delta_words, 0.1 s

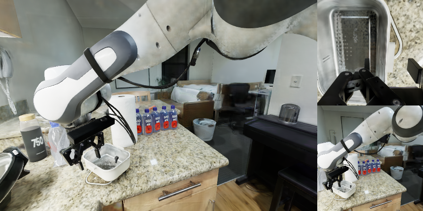R -266 317 405, 6 99 9, -54 11 -83, 62. Camera 401, 0 24 97, 100 2 0

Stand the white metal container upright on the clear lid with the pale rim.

R left 1 up 57 near 9 tipnear 1 tipleft 1 open 26
